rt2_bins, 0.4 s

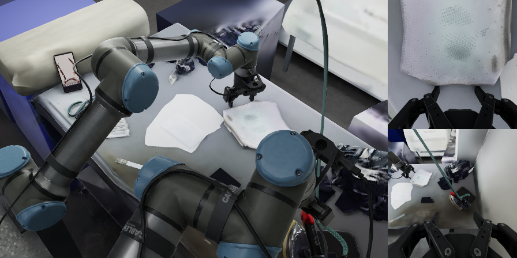R 374 -364 413, 45 1 -89, -1 -100 -1, 88. L 813 143 3, 1 0 -100, -93 36 -1, 88. Camera -53 -508 1098, 44 47 -76, 73 -68 0

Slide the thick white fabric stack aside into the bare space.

0 128 128 128 128 128 128 0 125 109 128 129 129 118 0
